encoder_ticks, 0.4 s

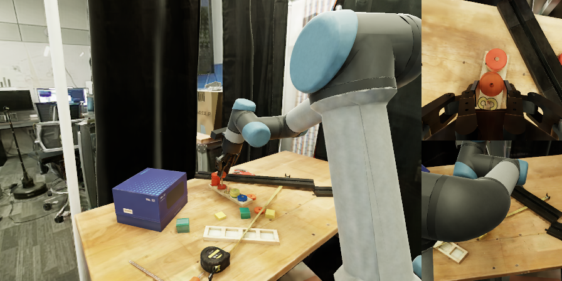R joints -209 -71 100 -137 -79 -32, 655 -158 90, 35 2 -94, 7 -100 1, 33. Camera 52 474 444, 71 -66 -25, -69 -73 -3
-331,1241,3186,495,1147,1688,33

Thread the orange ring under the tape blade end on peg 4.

-331,1248,3187,494,1148,1687,17
